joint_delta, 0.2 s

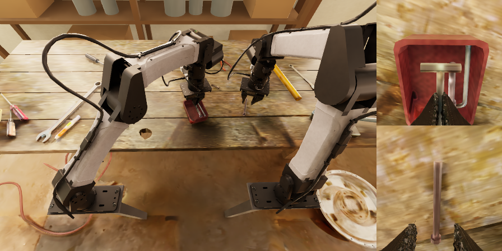R joints 7 113 82 -60 0 25, 358 -263 44, -1 -1 -100, -31 -95 1, 34. L joints -46 145 139 -83 0 -62, 343 -40 57, 0 -1 -100, 28 -96 1, 5. Camera -83 1 556, 54 -2 -84, -2 -100 1

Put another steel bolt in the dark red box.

R500500500500500500501 L502507475526496498495
